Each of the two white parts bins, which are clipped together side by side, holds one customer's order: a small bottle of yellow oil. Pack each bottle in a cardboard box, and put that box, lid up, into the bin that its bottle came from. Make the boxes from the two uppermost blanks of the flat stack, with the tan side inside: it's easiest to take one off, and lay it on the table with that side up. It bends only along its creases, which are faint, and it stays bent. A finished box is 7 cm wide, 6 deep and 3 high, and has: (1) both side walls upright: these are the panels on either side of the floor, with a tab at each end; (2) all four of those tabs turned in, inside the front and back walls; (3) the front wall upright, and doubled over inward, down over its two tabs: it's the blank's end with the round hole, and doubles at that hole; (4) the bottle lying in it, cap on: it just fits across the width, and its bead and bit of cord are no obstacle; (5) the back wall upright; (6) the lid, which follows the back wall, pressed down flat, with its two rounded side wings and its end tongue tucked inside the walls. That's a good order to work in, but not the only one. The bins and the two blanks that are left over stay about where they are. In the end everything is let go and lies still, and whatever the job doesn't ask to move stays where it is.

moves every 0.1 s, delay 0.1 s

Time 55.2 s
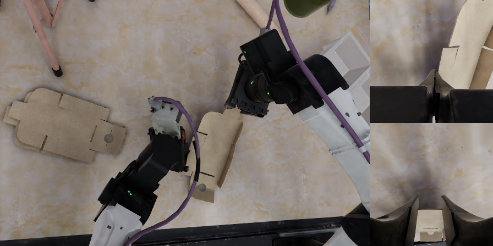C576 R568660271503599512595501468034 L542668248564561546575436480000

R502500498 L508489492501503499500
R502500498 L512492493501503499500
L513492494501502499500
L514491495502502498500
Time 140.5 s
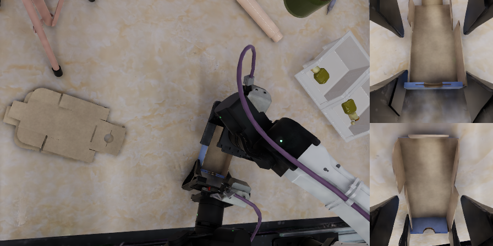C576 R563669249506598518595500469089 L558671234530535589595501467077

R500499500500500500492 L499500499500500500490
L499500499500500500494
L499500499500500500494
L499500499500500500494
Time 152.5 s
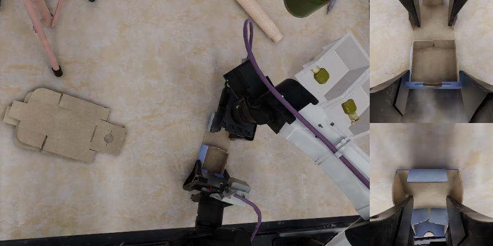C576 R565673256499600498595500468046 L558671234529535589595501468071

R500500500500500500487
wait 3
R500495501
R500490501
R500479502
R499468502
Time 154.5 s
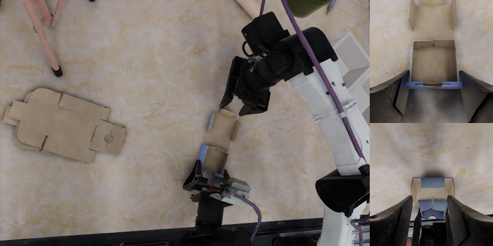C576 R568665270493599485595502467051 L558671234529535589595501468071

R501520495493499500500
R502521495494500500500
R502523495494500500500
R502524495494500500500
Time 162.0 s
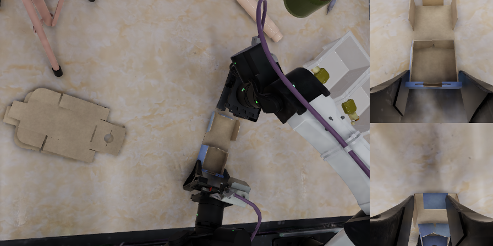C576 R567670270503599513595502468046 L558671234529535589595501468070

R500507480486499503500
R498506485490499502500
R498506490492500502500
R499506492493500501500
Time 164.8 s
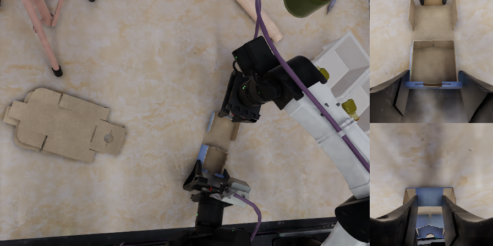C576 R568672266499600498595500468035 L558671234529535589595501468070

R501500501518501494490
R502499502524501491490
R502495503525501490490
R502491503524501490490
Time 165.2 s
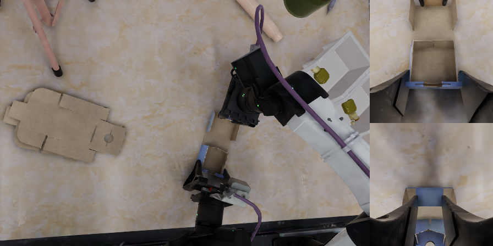C576 R568672265502599512595501468035 L558671234529535589595501468070

R502485502525501490490
R502479501528501489490
R502474499530501488490
R502471498531501488490
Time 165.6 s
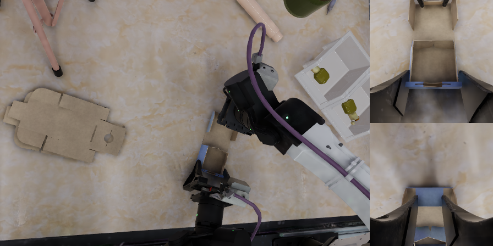C576 R568670264511593536595501469035 L558671234529535589595501469070

R501470496530501489490
R501471495530502489490
R502476497523501492490
R503482499515501494490
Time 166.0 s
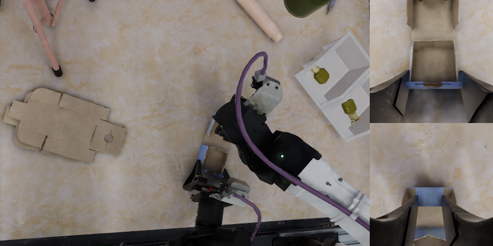C576 R567664262518580557595500469035 L558671235529535589595500469070

R503487501509501497490
R505489501507501497490
R505489501507501497490
R505489501507501497490
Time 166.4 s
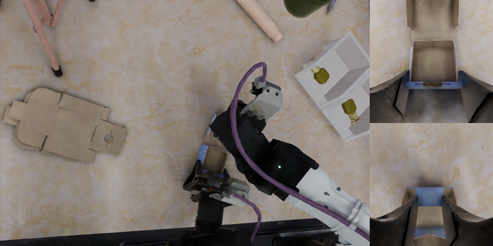C576 R567664262519578559595500469035 L558671235529535589595500469070

R505488501506501497490
R505490501504501498490
R505492502503501498490
R504495502
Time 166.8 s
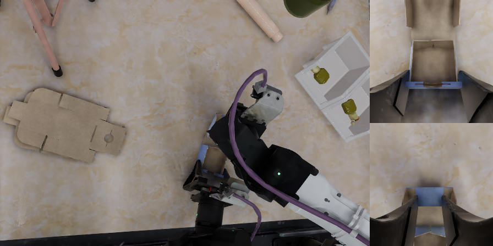C576 R566662261520576562595500469035 L558671235529535589595500469070

R504496503
R504497503
R504497503
R503497503
R503498502
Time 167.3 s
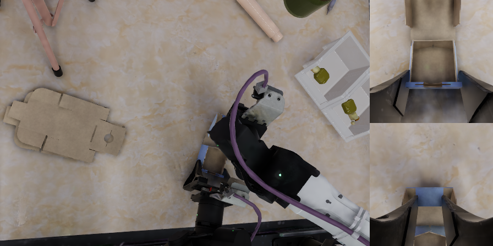C576 R567662261520575563595500469035 L558671235529535589595500469070

R502498502
R502498502
R502498502
R501498502
R501498502
R501499502
R501499502
R501499502
R501499502
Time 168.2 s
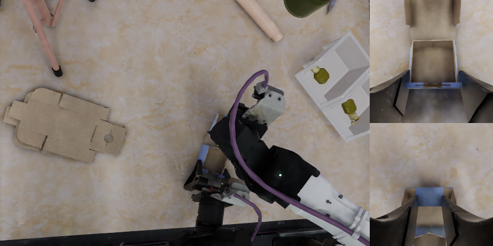C576 R567662261521575563595499469034 L558671235530535589595500468070

hold
R501499501500500500514
R500499501500500500510
R500499501500501501508
R493503497498500504500
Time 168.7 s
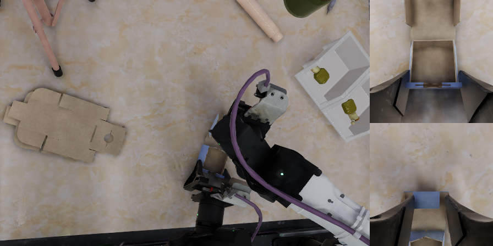C576 R569660263524572565595497469045 L558671234530535589595501467070

R491505495497500505500
R491505495497500505500
R493503499498500504500
R494500503498499504500
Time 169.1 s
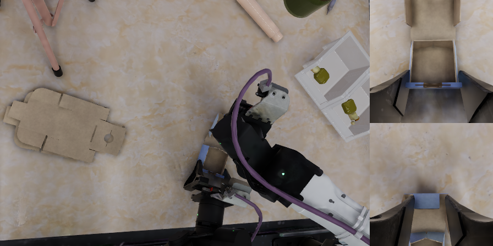C576 R569660263524572565595497468045 L558671234530535589595501467070

R496490507495499505500 L499500500500500499519
R498481510491499506500 L499500500500500500519
R502479509489498506500 L500499500500500499517
R506484505488497505500 L503498500
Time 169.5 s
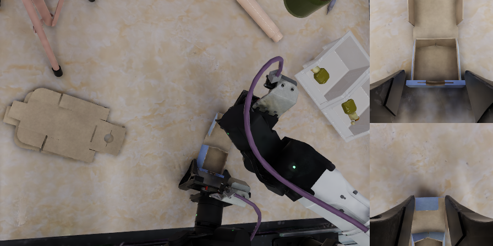C576 R570654268523573564594500465045 L557672234528536589595503468088

R518496500487492502500 L504498500
R527499500488489500500 L504498499
R519500500491489501500 L504498499
R521499502492483501500 L503494497498501498500
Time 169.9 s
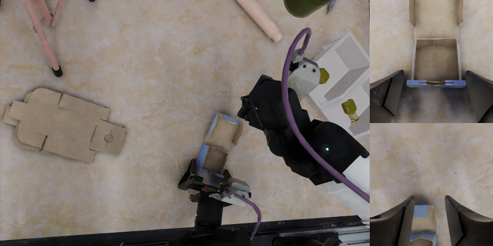C576 R578648272522578559594499466045 L557672234528536589595503469090

R521504502491476501500 L502490496497501499500
R515509501491478501500 L502490496497501499500
R518507506492476502504 L500481494495500500500
R516506509493472503500 L500472491493499499500
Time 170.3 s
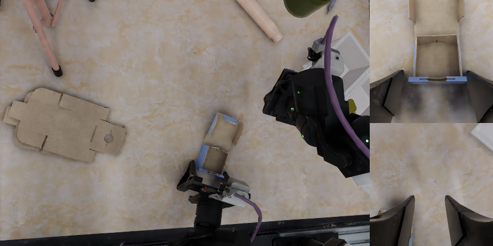C576 R590646274517581556597495477045 L556672233529539587594504467090

R508507507494475503500 L501471493494499498500
R514506509494473503500 L505464492494499497500
R515506510494471503500 L505465490493499498500
R507506509495474504500 L505471491494499499500
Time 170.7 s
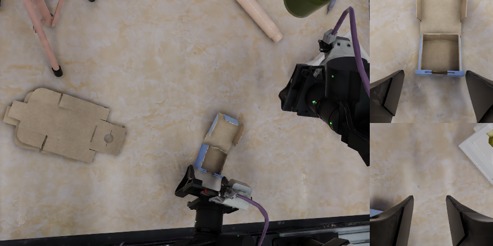C576 R599646277509585553600493495048 L554666231527546584594504467090

R514504513496473504500 L506472492495499498500
R513502515496471504500 L504477494496499498500
R506502514496474505500 L505481496497499497500
R513506516495473504505 L508480499499499495500
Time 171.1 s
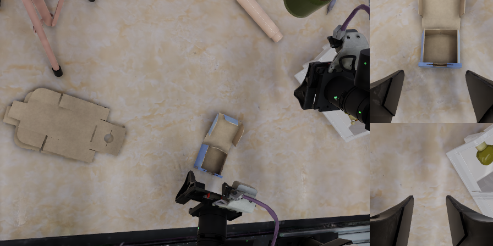C576 R609645280500586550599492514048 L552663228525553581594506467090

R514513514492471504505 L512480501501499494500
R507516510492474504500 L514480502502499493500
R513516511492473504500 L515478504503499492474
R513515510492471504500 L516478506503499492474
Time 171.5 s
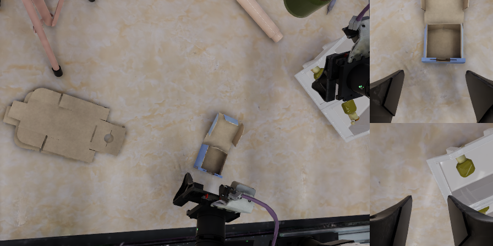C576 R620644285492589545594492533052 L551662227524555580594507467083

R507513510493474505500 L514479506503499492482
R513516511493474505500 L512482506502499493477
R514518509491471505500 L511483507502499494477
R507517509492475506500 L511482507502499494484
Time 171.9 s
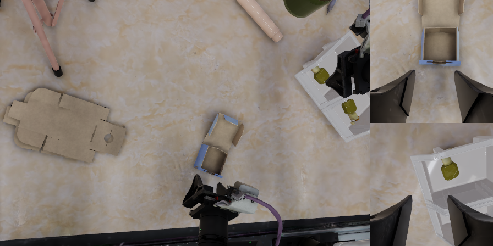C576 R628644289487591539587492548052 L553661227525554580594506467051

R512519509492474506505 L511482508502499494477
R514522506491472507505 L510483508502499495478
R513521509491472507505 L511486514497499497485
R512523507492475507500 L512488519492499500500
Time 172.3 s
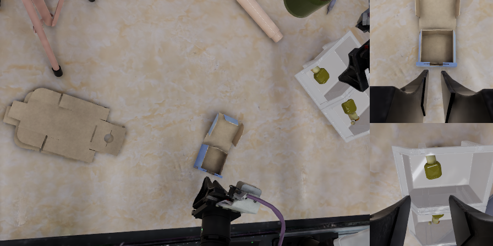C576 R638645294482593532576493565057 L554660228526554580594504466021

R498522499492481508500 L514492526485499502500
R486518495493486509500 L512501525481499506500
R480514496495490510500 L507509516483501507500
R480513499497493510500 L504513510483502508500
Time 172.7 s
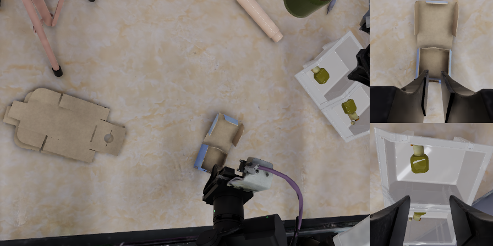C576 R644647295479595524566495575058 L558656236524564573595500469020

R481514501497495510500 L503512506485502506500
R481516502497496509500 L506508509487501505500
R483514502498496508500 L504505509491500503500
R485509502499497507500 L503506505494500502500
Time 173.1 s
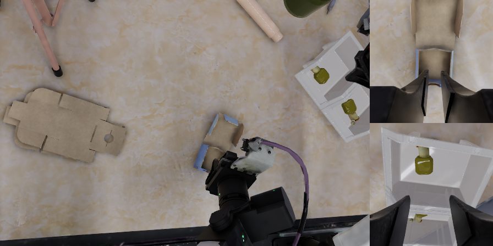C576 R643650295475594521564500577058 L559659239520576562595501468020

R489502501500498505500 L502508502497501501500
R493500501500499503500 L504509503
R496501500 L504509505
R498501500 L504509506
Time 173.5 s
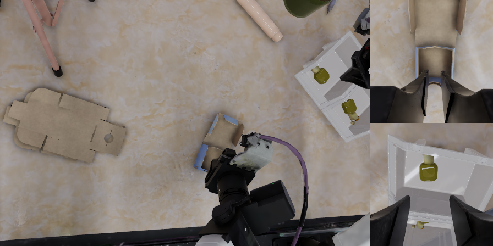C576 R641651295470593521563503578058 L558661238520578559594501467020

L504507506
L503506506
L502506506
L502506506
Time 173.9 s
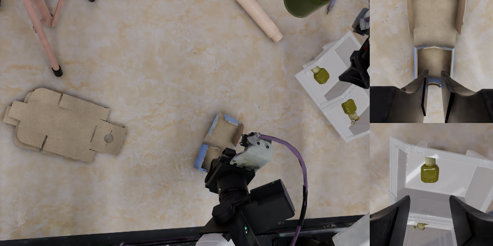C576 R640651295470593520562503578058 L559662238520578559594501467020

L502506506
L501505505
L500504504
L500501502
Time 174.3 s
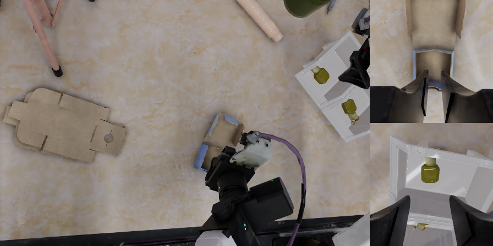C576 R640651295470593520562503578058 L559663239520578559595500467020

hold
hold
hold
hold
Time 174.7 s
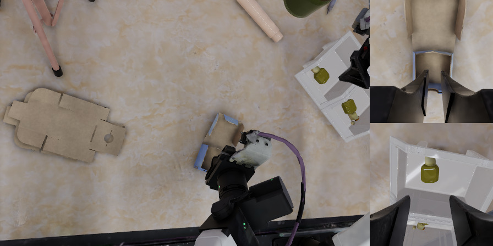C576 R640651295470593520562503578058 L560663239521578559595500467020

hold
R500504500499500498500 L499504501
R499509500498500497500 L499509501
R499520500497500495500 L499517503500502501500
R498531501496500495500 L500522504
R499540500496501496500 L501521505501503499500
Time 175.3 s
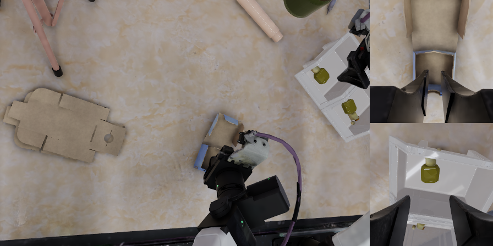C576 R639653295473595518561503579058 L558668239519578559594502466020

R501541501498502497500 L504516504501503498500
R503534502 L506509503501503497500
R503527504 L508502503500502496500
R503520506503502499500 L507499502500502497500
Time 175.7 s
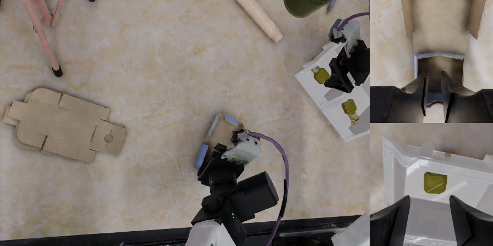C576 R639664293474596514561505579058 L558673240520578559594503465020

R502518505 L505499501
R502516503 L504499500
R502512502 L504500499
R501512500 L503500499
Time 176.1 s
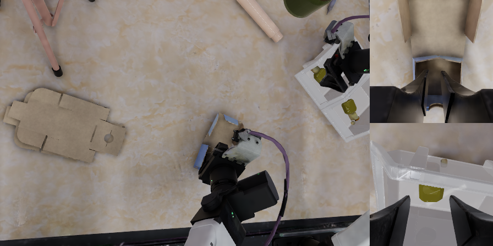C576 R639668295475596516562503579058 L558672241521577560593502464020

R501513500 L503500499
R501515498 L502499500
R501516498
R501513499
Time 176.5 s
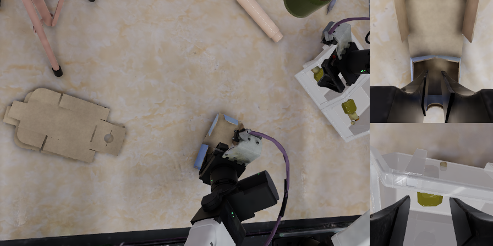C576 R639670295475595516562503579058 L559673240522578559593501463020

R501511499
R501509498
R501508497
R501508496
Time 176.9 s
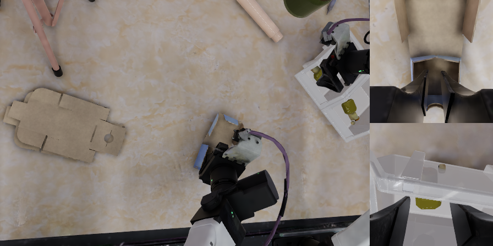C576 R639671296475595517562502579058 L559673241522578559593501463020

R501508496
R501506497
R501503499
hold
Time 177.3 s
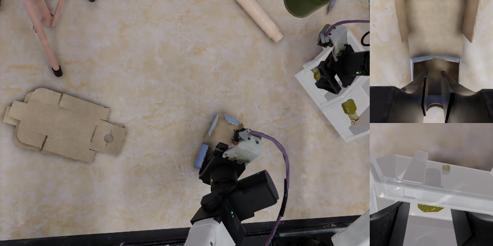C576 R639673295475596516562503578058 L559673241522578559593501463020

hold
hold
hold
R500499500500499500484 L501499500500500500520
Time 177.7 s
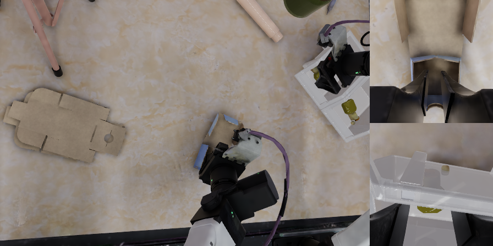C576 R639673295475596516563503578058 L559673241522578559593501463020

R500499500500499500484 L501499500500500500520
R499499500500499500489 L501499500500500500514
hold
hold
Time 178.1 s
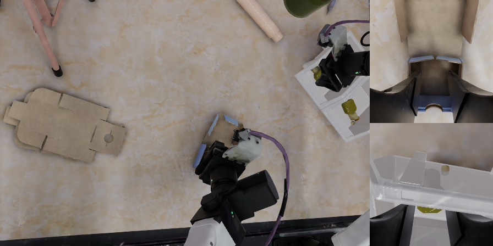C576 R639673295475596516563503578043 L559673241522578559593501463040

hold
hold
R500499501500500500483 L501499500500500500515
R500499501500500500483 L501499500500500500515
R500499501500500500488 L500500500500500500511
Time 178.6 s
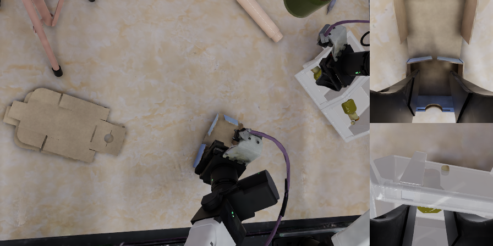C576 R639673295475596516563503578036 L559672241523578559593501463050

R500499501500500500493
R500499501500500500493
R500499501500500500493
hold
L499501499
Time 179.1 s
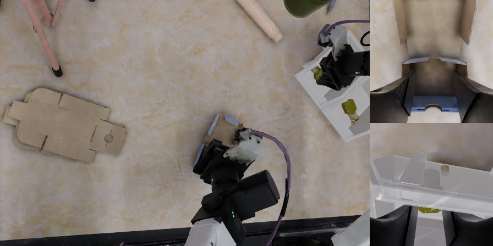C576 R639673295475596516563503578034 L559672241523578559593501463055

hold
L499501499
L499501500
hold
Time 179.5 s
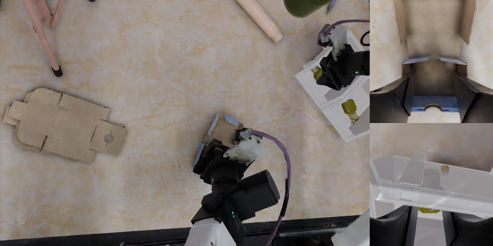C576 R639673295475596516563503578034 L559672241523578559593501463055

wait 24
R501494500
R502488500
R504475500 L499501499500500500481
R505465499 L499501499500500500481
R505460497 L499496499500500500484
R506461493 L499491499
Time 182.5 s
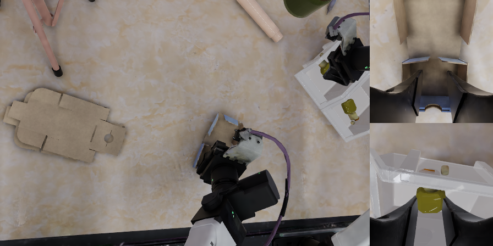C576 R640664298476595520563500578034 L559672241523578559593501463037

R501476486495500501490 L498477498501500499500
R496489480494500502490 L499464499503501498500
R483499471493500502490 L501453500504501497500
R472497467495500502504 L504444502505501495500
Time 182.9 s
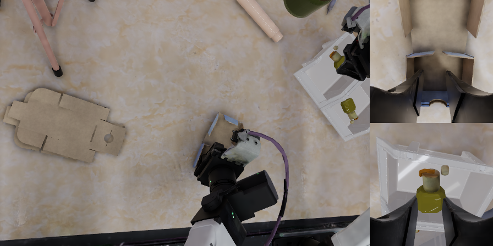C576 R640656297476595519562500578034 L557672239520580557593503463035

R474490474 L507451504505501494500
R469480481504499500490 L507461504505500495500
R468479485506499500490 L505472503504500497500
R465486477504499500504 L505475503504500497500
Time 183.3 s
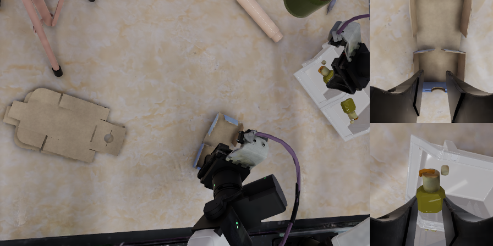C576 R632656288475596513560505580034 L557664239521578558593502463035

R473489481 L507475504504500496500
R472491481503499500490 L507475503505500495500
R472492481503499500490 L507474503505500495500
R467494475502499500504 L507474503506500495500
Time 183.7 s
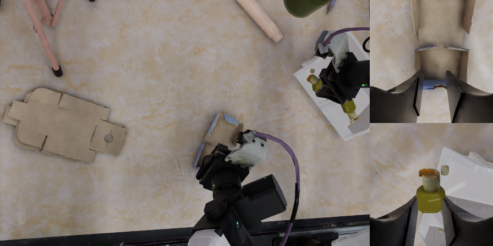C576 R621654281474596513557504582034 L556664239520579558593503463035

R472493479 L507474503506500495500
R470493480503499500490 L502475499507500494500
R470495479503500500490 L498476495508500494500
R467497474502499500504 L493477492509500494500
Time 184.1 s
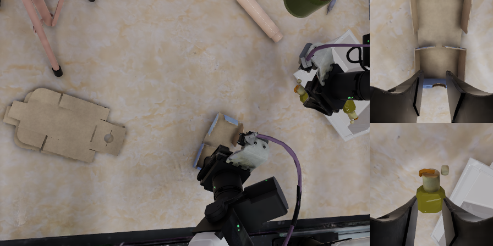C576 R612653275474596512554505584034 L556662238521578558593503462035

R473496479 L496479494508500494500
R472496479503500500490 L494480493509499493500
R471498479503500500490 L491481489510499492500
R468500473502500500504 L486481484511499492500
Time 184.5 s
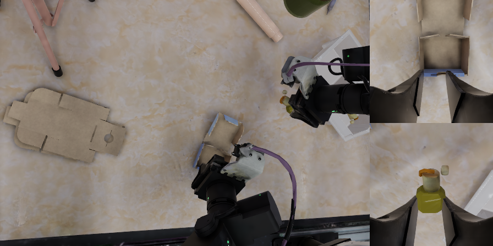C576 R602653268473596511551504586034 L552661234523576561592504461035

R473499478 L491479488511498491500
R472499479502500500490 L493479495510497489500
R472501479502500500490 L492483499508496488500
R468503474502500500504 L487487499507496488500
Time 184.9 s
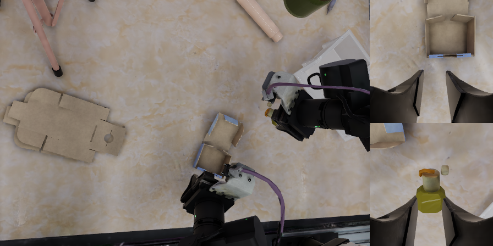C576 R592653261474596510547504588034 L547660228526572565591504459035

R473502478 L492485500506496489500
R473502478502501501490 L489486503505496485500
R473503480502501501490 L485488506503496482500
R469506475502500501504 L476493506502496480500
